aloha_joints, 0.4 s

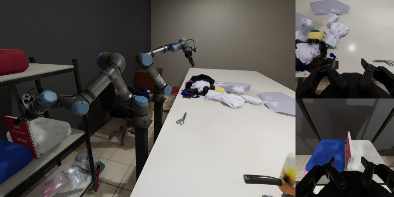R joints -196 -118 -91 -41 38 61, -525 -871 227, -81 3 -58, 0 100 5, 88. L joints -46 -53 -111 -84 71 41, 373 359 420, 48 0 -88, -2 -100 -1, 88. Camera 418 -1400 665, -29 89 -35, 95 31 0
[-0.802, -0.932, -1.932, -1.474, 1.236, 0.715, 1.00, -3.429, -2.068, -1.590, -0.708, 0.667, 1.070, 1.00]

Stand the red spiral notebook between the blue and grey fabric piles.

[-0.802, -0.932, -1.932, -1.474, 1.236, 0.715, 1.00, -3.190, -1.862, -1.792, -1.028, 0.594, 1.459, 1.00]
